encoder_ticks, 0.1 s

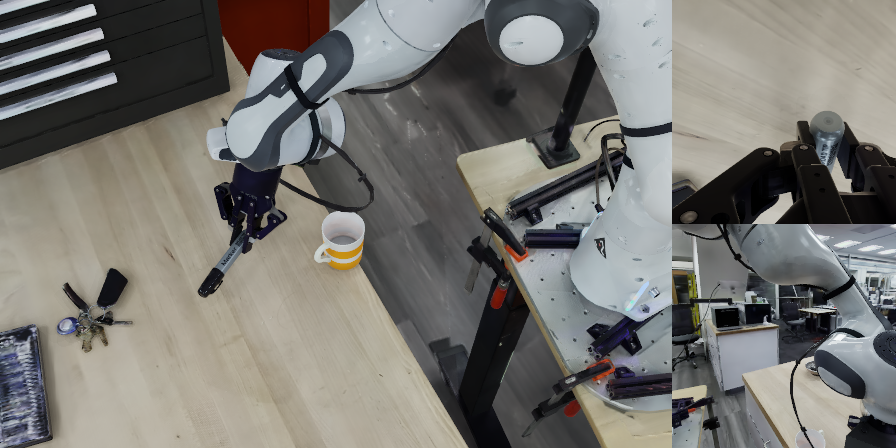R joints -32 34 4 -116 48 151 -110, 575 -249 52, 34 27 -90, -62 78 0, 21. Camera 669 538 1207, -18 -55 -82, -95 32 0
1682,2431,2098,732,2600,3761,794,21

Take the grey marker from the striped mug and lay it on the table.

1670,2486,2114,781,2615,3760,773,0
